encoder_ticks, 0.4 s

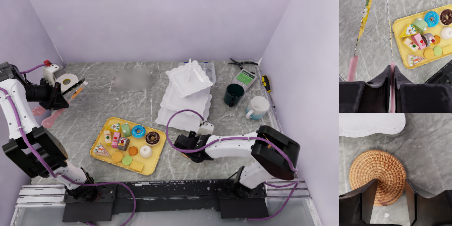R joints 61 85 35 -29 40 77, 185 -139 23, 63 -18 -75, -33 -94 -5, 50. L joints 33 89 94 -86 43 63, 279 376 257, 47 -52 -72, -60 -78 17, 5. Camera -192 7 941, 52 -3 -85, -3 -100 2
2742,3010,2442,1722,2503,2930,50,2424,3063,3114,1067,2541,2767,5

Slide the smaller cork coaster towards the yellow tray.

2771,3101,2530,1660,2565,3056,50,2424,3063,3114,1067,2541,2767,0
